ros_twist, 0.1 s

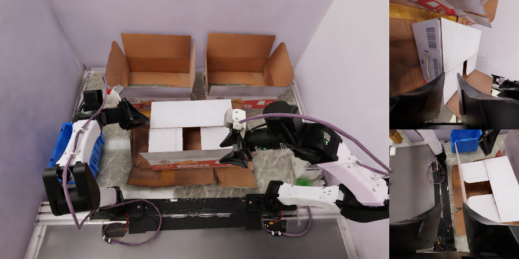R 76 -69 355, 10 88 -46, 99 -13 -4, 51. L 288 190 203, 44 -77 -46, -3 -52 85, 30. Camera -191 45 943, 50 -6 -86, -5 -100 4

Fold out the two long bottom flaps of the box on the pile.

right_twist: {linear: {x: 0.025, y: -0.011, z: -0.121}, angular: {x: -0.02, y: 0.08, z: 0.03}}
right_gripper: {position: 0.050}
left_twist: {linear: {x: 0.000, y: -0.003, z: -0.006}, angular: {x: 0.00, y: 0.00, z: 0.00}}
left_gripper: {position: 0.030}
